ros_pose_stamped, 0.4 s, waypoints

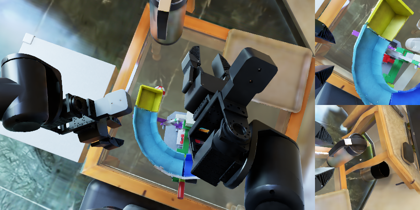R 401 -5 462, 75 24 -61, 5 -95 -32, 40. L 230 147 189, 3 -39 -92, -85 -49 19, 39. Camera 172 16 1086, 18 6 -98, 31 -95 0
right_pose: {position: {x: 0.4009, y: -0.0050, z: 0.4621}, orientation: {x: -0.896, y: 0.046, z: -0.413, w: 0.158}}
right_gripper: {position: 0.0396}
left_pose: {position: {x: 0.2297, y: 0.1468, z: 0.1886}, orientation: {x: 0.857, y: -0.475, z: 0.109, w: 0.170}}
left_gripper: {position: 0.0392}

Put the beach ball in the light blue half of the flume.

right_pose: {position: {x: 0.4008, y: -0.0049, z: 0.4619}, orientation: {x: -0.896, y: 0.047, z: -0.412, w: 0.158}}
right_gripper: {position: 0.0397}
left_pose: {position: {x: 0.2861, y: 0.2364, z: 0.1026}, orientation: {x: 0.932, y: -0.307, z: 0.121, w: 0.152}}
left_gripper: {position: 0.0401}
